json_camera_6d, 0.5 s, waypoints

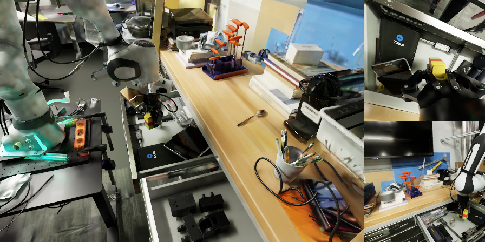R -123 7 922, 0 78 62, -60 -50 63, 32. Camera 859, 0 -78 -63
{"arm": {"position": [-0.123, 0.007, 0.922], "rotation": [-0.801, 0.376, -0.467, -0.599, -0.497, 0.627], "gripper": 0.032}}

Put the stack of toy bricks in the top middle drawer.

{"arm": {"position": [-0.126, 0.058, 0.957], "rotation": [-0.794, 0.381, -0.474, -0.608, -0.495, 0.621], "gripper": 0.000}}
